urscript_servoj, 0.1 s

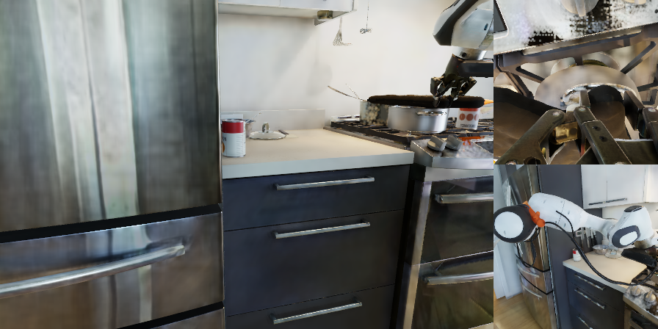R joints -35 38 -5 -75 17 141 -23, 679 -514 158, 44 -21 -87, 43 90 0, 39. Camera 13 559 214, 87 -43 -24, -44 -90 0
servoj([-0.6064, 0.6674, -0.0890, -1.3017, 0.3008, 2.4613, -0.4089])
rq_move(141)

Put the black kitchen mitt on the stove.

servoj([-0.6023, 0.6637, -0.0936, -1.3073, 0.2950, 2.4622, -0.4060])
rq_move(98)
